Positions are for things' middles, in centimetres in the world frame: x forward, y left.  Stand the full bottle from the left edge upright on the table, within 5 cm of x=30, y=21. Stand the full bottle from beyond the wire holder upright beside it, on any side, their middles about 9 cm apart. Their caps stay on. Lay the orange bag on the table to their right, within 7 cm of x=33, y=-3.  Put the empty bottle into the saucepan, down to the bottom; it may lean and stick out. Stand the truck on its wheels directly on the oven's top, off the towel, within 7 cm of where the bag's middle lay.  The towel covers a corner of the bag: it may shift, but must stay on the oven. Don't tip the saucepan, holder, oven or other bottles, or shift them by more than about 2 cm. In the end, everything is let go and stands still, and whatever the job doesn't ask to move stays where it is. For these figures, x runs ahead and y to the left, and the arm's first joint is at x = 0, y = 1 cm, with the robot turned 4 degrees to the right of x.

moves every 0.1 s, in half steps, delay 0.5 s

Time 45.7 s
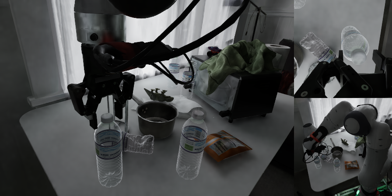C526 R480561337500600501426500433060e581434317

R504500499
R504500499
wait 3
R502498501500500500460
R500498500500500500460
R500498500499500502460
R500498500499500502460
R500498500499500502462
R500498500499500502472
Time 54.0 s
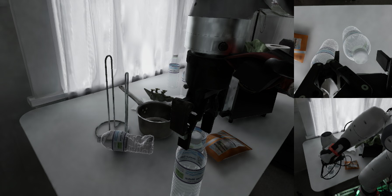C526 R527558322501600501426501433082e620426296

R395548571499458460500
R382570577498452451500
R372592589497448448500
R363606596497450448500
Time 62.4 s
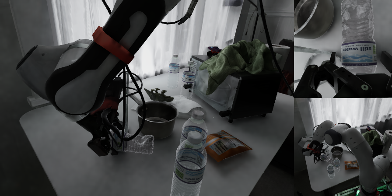C526 R483599367550582527490536407081e546473331

R499502497500500500460
R498502499500500500460
hold
hold
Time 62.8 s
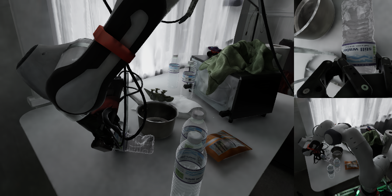C526 R484599367550582527491536407051e546472331

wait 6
R498486495
R498468489
R501434479
R505400472
R520362467495502513490
R534336463491502525490
R557320469485504537490
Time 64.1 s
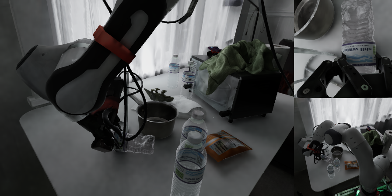C526 R484599367550582527491536407051e546471330

R574316475482502547490
R596322493480502552490
R613332505480500557490
R625364531481500559490
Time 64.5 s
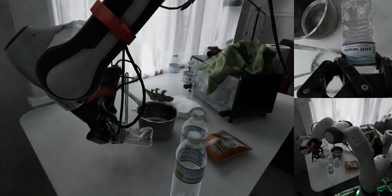C526 R482584364547584528490537407051e553461328

R632394552483500562490
R628434583483500560490
R620460605486500559490
R576486616487500557490
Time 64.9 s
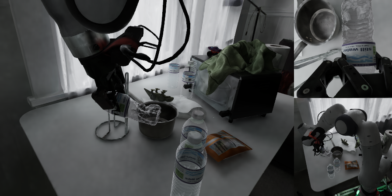C526 R487561362529594521482526405051e571442324

R536502616489500556490
R478522611490500554490
R436536611490500552490
R426562597492500540490
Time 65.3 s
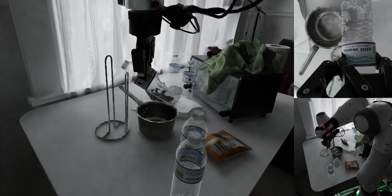C526 R503545372500599510476510404051e596428315

R424582590496500530490
R444598569498500518490
R462606554500500511490
R478606539502500507490
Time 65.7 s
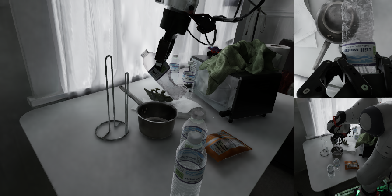C526 R509546389469595501474493404051e601428317

R488600530504500506490
R491582525504502506490
R496566524505502504490
R496550524505502504490
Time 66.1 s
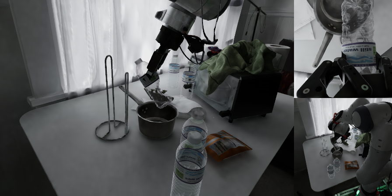C526 R503558396459591498475487404051e592432326

R496538524505502504490
R494522523504502506490
R493510525504502506490
R491502526504502506490
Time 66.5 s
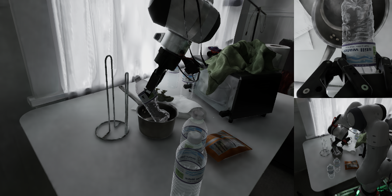C526 R503574396459591497476486404051e584437334

R491498526505502504490
R489496526505502504490
R490498524503502503490
R493500521
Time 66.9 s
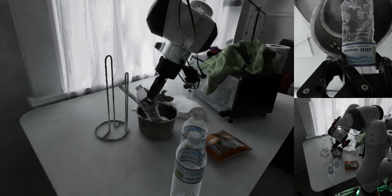C526 R504579396459591497476486404051e582440336

R495502515
R497502508
hold
hold
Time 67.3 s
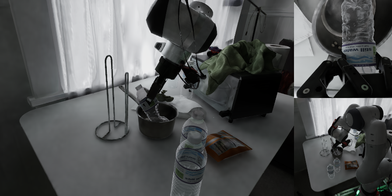C526 R504579398458591498476487404051e582440337

hold
hold
hold
hold
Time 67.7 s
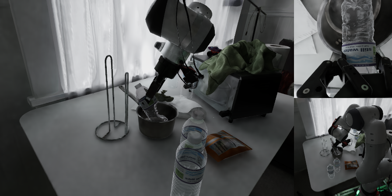C526 R503579400457590499476487404051e581441338

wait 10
R503498499500502500537
R503498499500502500537
R503498499500502500537
R503498499500500500530
R503498497500500500520
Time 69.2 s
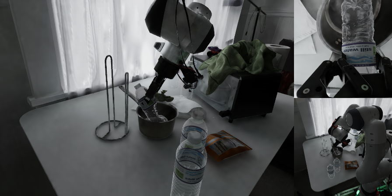C526 R503579400457590499476487404051e581441338

R503498497500500500511
R508486496
R511472498
R516446497
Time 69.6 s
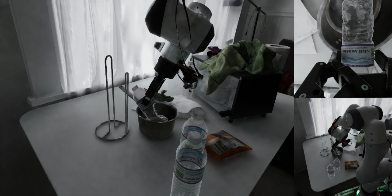C526 R503579400457590499475487404077e581441338

R520424496
R522404491
R524390487
R524384485
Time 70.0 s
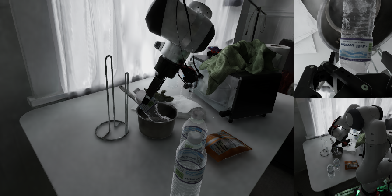C526 R503578400457590500475488404088e583440337

R522384485
R520400484
R518416485
R515446486496498494500
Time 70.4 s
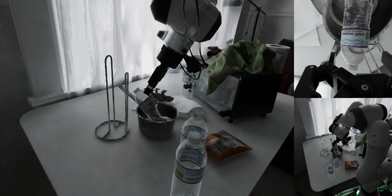C526 R505566401456590501475489404088e588435331

R512468489496498494500
R512488491498498495500
R510500495498498495500
R508506494498498495500
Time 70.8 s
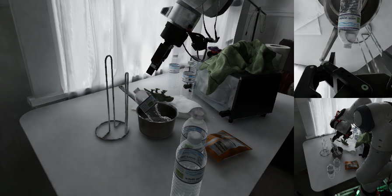C526 R506551401455589501475488404088e595430324

R508506496498498495500
R507504498498498495500
R507504498498498495500
R505502498
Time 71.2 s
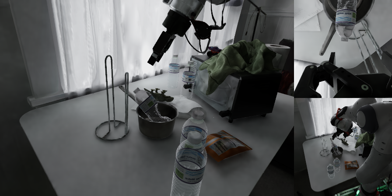C526 R506544400454589501475488404088e599428321

hold
hold
hold
R497498503
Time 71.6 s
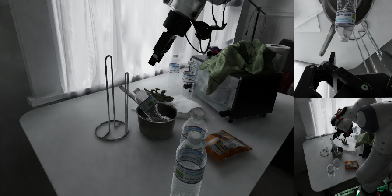C526 R507545400455589500475488404088e599428321

R497498503
R497498503
R497498503
hold
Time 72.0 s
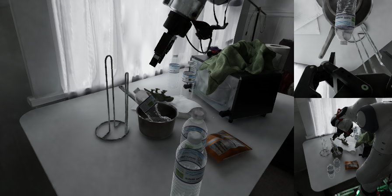C526 R508545399457590499475487404088e599428321

hold
hold
hold
hold
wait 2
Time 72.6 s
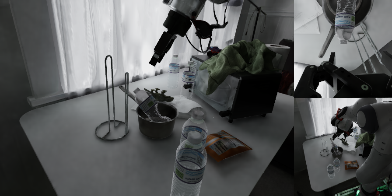C526 R508544399456590499475487404088e599428321

hold
hold
hold
hold
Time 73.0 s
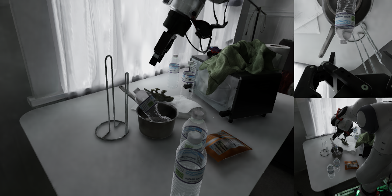C526 R508544399456590499475487404088e599428321

hold
hold
hold
hold
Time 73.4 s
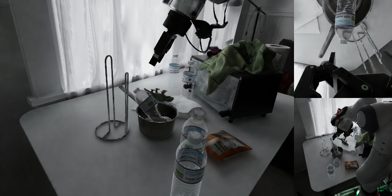C526 R508544399456590499475487404088e599428321

done
